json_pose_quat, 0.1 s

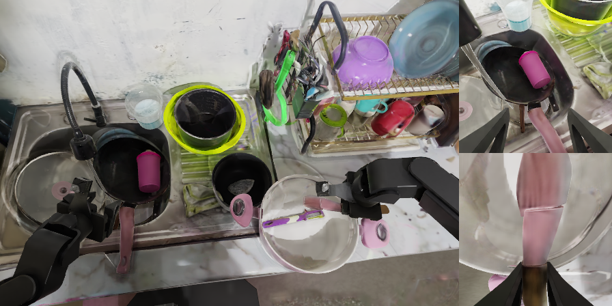R 268 -423 155, -3 2 -100, 97 -25 -4, 22. L 353 138 154, 69 -32 -65, -42 -91 -1, 60. Camera 119 -74 823, 43 -12 -89, -14 -99 7
{"right": {"position": [0.268, -0.423, 0.155], "rotation": [0.019, -0.789, -0.613, 0.006], "gripper": 0.022}, "left": {"position": [0.353, 0.138, 0.154], "rotation": [0.088, 0.886, -0.197, 0.411], "gripper": 0.060}}

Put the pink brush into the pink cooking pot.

{"right": {"position": [0.259, -0.377, 0.161], "rotation": [0.018, -0.730, -0.683, -0.007], "gripper": 0.012}}
